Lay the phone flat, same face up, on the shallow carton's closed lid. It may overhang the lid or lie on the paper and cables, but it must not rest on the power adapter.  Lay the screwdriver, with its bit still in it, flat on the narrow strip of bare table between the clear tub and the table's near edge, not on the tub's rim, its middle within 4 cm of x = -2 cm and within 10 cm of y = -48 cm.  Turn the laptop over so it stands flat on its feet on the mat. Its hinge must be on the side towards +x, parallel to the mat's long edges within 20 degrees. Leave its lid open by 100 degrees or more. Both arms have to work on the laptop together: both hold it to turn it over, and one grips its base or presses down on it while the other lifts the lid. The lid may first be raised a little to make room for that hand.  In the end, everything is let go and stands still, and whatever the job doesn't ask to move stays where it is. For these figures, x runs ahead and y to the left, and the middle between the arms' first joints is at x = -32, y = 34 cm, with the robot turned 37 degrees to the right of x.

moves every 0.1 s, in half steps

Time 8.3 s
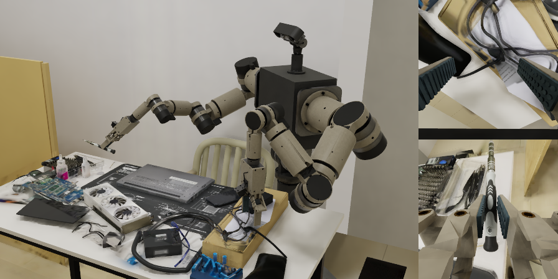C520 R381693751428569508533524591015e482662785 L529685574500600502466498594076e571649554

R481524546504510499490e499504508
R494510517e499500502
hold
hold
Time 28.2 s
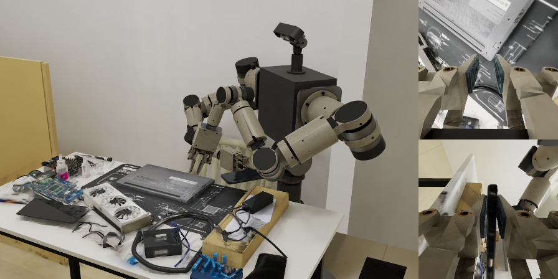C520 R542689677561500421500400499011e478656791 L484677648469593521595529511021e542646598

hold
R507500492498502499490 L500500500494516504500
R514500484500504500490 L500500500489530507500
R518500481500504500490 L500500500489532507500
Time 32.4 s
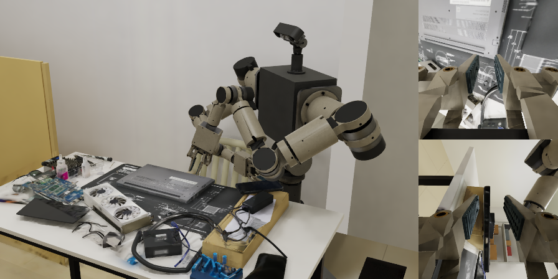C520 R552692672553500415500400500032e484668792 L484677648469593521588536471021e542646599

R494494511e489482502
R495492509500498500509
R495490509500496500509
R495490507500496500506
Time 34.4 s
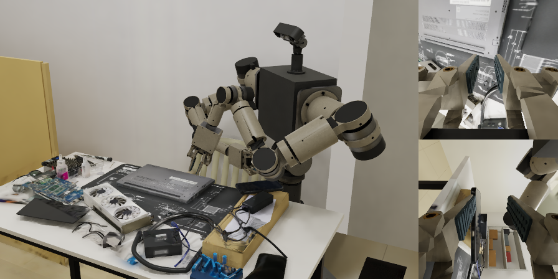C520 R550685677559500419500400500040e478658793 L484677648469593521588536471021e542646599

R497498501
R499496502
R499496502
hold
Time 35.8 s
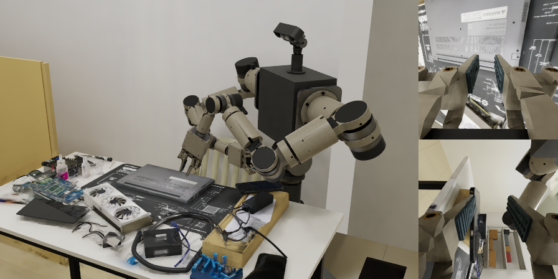C520 R549685677559500419500400500040e478657793 L473683660468588535580545461021e542646598

L441534538512516513500e499496497
L435534532512514515500e498496499
L430532523508512518500e498496499
L428530512508508520500e498496499
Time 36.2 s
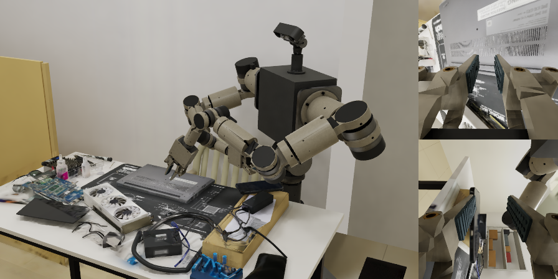C520 R549685677559500419500400500040e478657793 L458690667461580545569558457021e541645598

L428528499507506522500e499498497
L429524489504504523500e499498497
L432520482501502522500e498496499
L441516476499500521500e500496500
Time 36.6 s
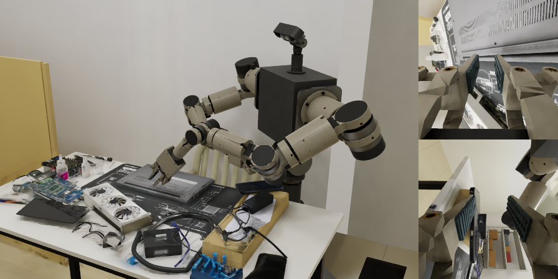C520 R549685677559500419500400500040e478657793 L443694665449571549557570457021e541644598

L453512476500500517500e501500498
L465510479500500513500e500500500
L479504488499498508500e500498500
L493502495e500498500
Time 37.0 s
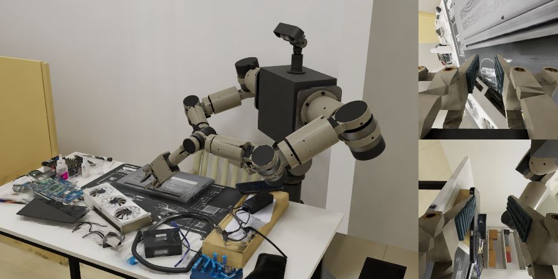C520 R549685677559500419500400500040e478657793 L437696661443567548551575457021e541644597

hold
hold
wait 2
R501500504500498500500e498496499
R505502517499496496500e499498504
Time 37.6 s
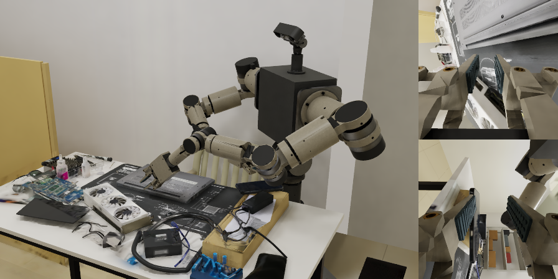C520 R549685677560500420500400500040e478657793 L437696661443567548551575457021e541644597

R505502532496498492500e497502514
R502500541495502490500e496502522
R495498549495504485500e494504528
R481494551494510483500e494504534
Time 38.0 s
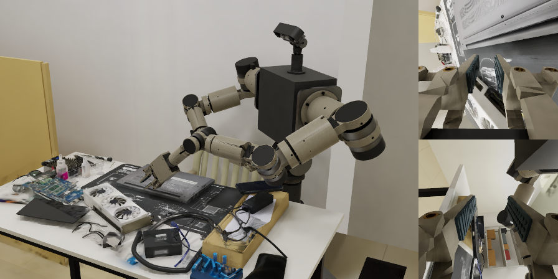C520 R549683687558490419489401505040e477657798 L437696661443567548551575457021e541644597

R461494548492518480500e494506538
R439494546492528480500e496506541
R412500542495538483500e496506545
R387512540498546489500e497506548
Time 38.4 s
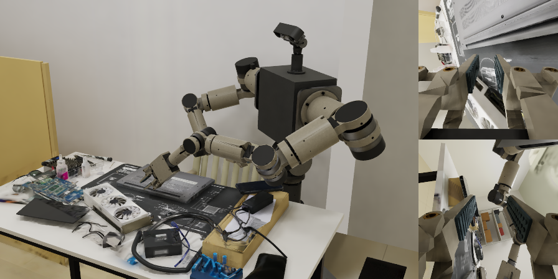C520 R533682697534479409479403514040e476658808 L437696661443567548551575457021e541644597

R368526545501556492500e501508549
R357542554508562496500e502508548
R353556565514562503500e504506546
R357564577518560509500e505506544
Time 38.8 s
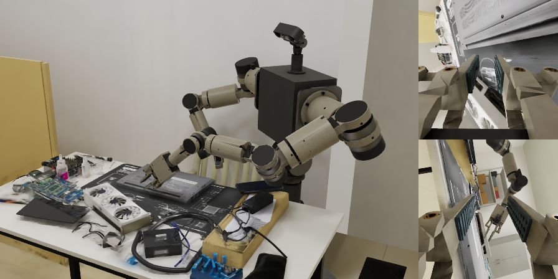C520 R505690707495483402484403518040e476659817 L437696661443567548551575457021e541644597

R369566584522558510500e506506541
R387562586524550511500e507504534
R413554581524540511500e504502529
R438540565518530509500e505502521
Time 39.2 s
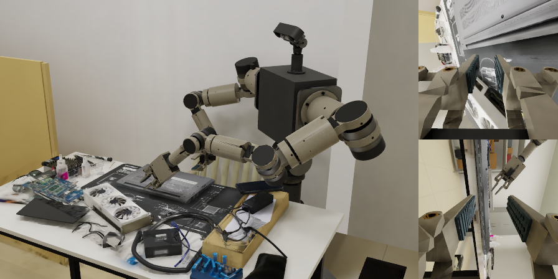C520 R479703727457498410498400503040e477660824 L437696661443567548551575457021e541644597

R467524539511516504500e504502512
R491510514504506501500e501500504
hold
hold
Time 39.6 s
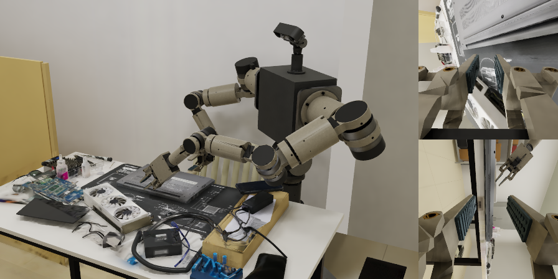C520 R476705730452500412500400501040e478661826 L437696661443567548551575457021e541644597

hold
hold
L502512501
L502522501
L502528501
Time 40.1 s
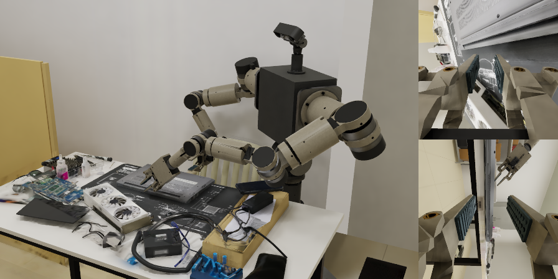C520 R476705730452500412500400500040e478661826 L437699661443566548551575457021e542646597

L501528503e507536522
L504522506e508540524
L506518513
L505510510
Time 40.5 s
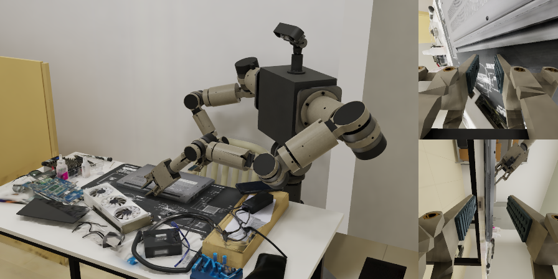C520 R476705730452500412500400500040e478661826 L438703663443567548551575457021e543652600

L505504508
L505502508e505518517
L505502508e506520519
L505500510
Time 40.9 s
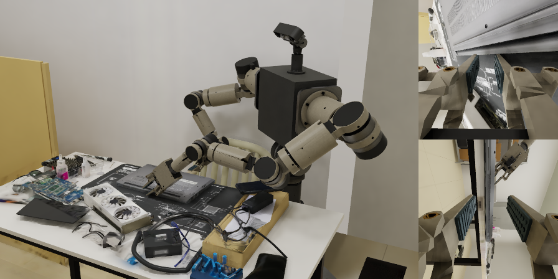C520 R476705730452500412500400500040e478661826 L439703664443567548551575457021e544655602

L505500508
L507500511499502497500
L506500513498502495500
L507500515498500495500e497500525
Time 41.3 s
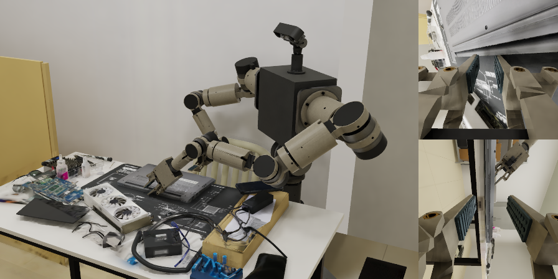C520 R476705730452500412500400500040e478661826 L439703666444568547552573455021e543654603

L509500516495500496500e500504523
L508500518
L509500516499500496500
L509500516498500495500
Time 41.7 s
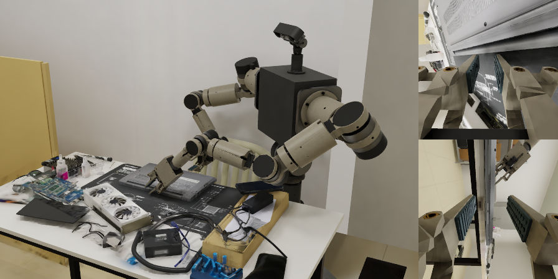C520 R476705730452500412500400500040e478661826 L441704668446571545553571453021e543655606

L500500500500500500500
L500500500500500500500
L499504496
L497500497
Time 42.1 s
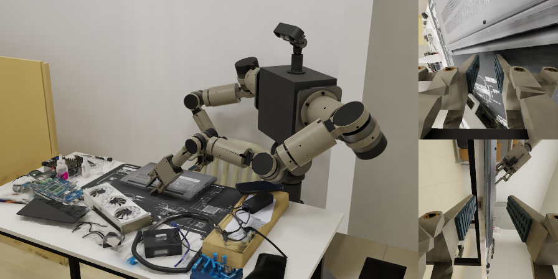C520 R476705730452500412500400500040e478661826 L441704668446572545554570453021e543653607

hold
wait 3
L501500503
L502500505
L502500505
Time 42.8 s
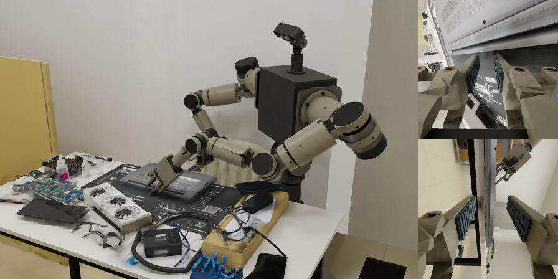C520 R476705730452500412500400500040e478661826 L441704668446572545554570453021e543654607

L504500508
L505500510
L508500514499500497500
L508500514
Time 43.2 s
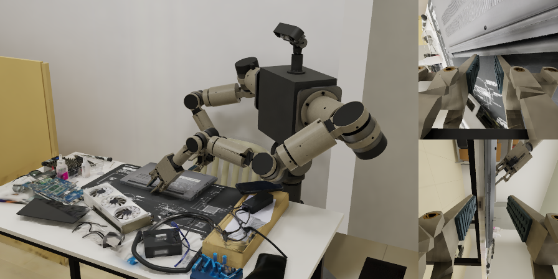C520 R476705730452500412500400500040e478661826 L442704670447572544554569452021e543654608

L509500516499500496500
L509500516
L508500518497500497500
L509500516
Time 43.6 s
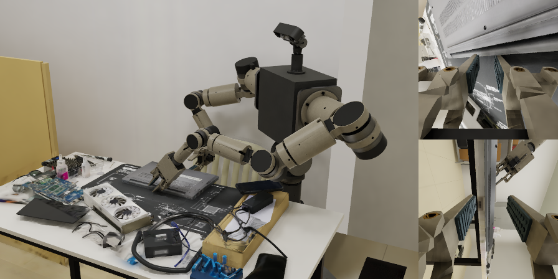C520 R476705730452500412500400500040e478661826 L443704672448574543556567451021e542652610

L509498516499500496500
L507500515499498496500
L508500518497500497500
L509500516
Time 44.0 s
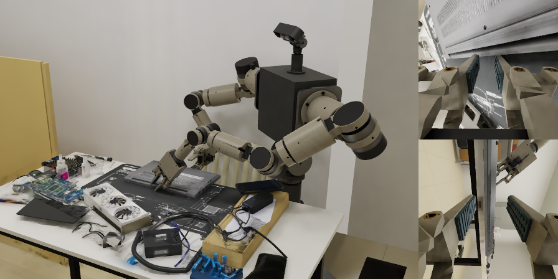C520 R476705730452500412500400500040e478661826 L445704675450576541558565450021e541651613

L509500516499500497500
L506492513
L505484510499500497500
L498466499e494480511
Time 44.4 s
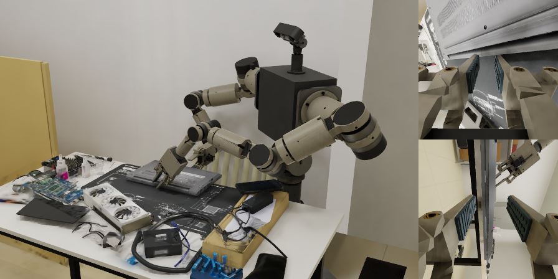C520 R476705730452500412500400500040e478661826 L446702677452578540559563449021e541650614

L493450491
L520448482510512502506
L546450472521524506506
L554454464524526505512
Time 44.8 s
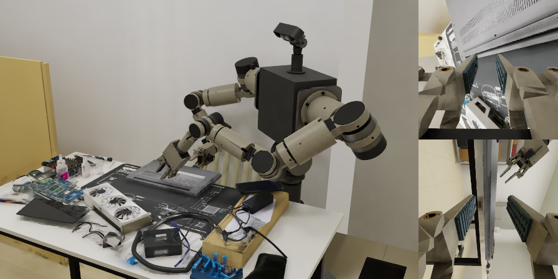C520 R476705730452500412500400500040e478661826 L453690674456572554551569449026e543652604

L554454464524526505508
L554452464524526505512
L554452464524526505508
L553452466523524506512
